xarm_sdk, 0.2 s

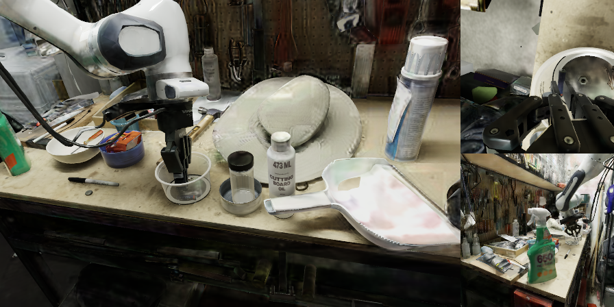R 428 -363 44, -35 -10 -93, 92 15 -37, 13. Camera -25 -627 449, 79 27 -56, 27 -96 -8
arm.set_servo_cartesian([428.4, -362.9, 43.6, -158.5, 2.1, 100.2])
arm.set_gripper_position(128)

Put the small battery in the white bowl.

arm.set_servo_cartesian([430.4, -364.5, 25.6, -160.0, 2.9, 98.6])
arm.set_gripper_position(133)
